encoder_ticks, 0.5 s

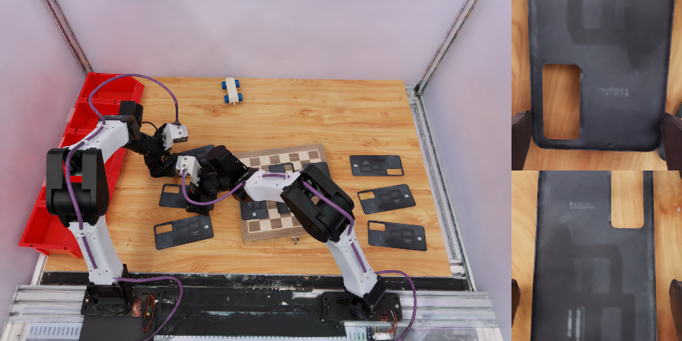R joints 49 127 79 12 -31 -21, 301 159 24, 6 86 -51, 100 -6 0, 92. L joints 1 113 78 -43 37 66, 396 233 42, 17 -60 -78, -94 -33 4, 76. Camera -157 -26 992, 49 0 -87, 2 -100 1
2607,3490,2941,2184,1693,1813,92,2055,3338,2940,1561,2467,2802,76

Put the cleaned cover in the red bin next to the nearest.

2607,3490,2941,2184,1693,1813,92,2082,3174,2846,1672,2393,2471,62
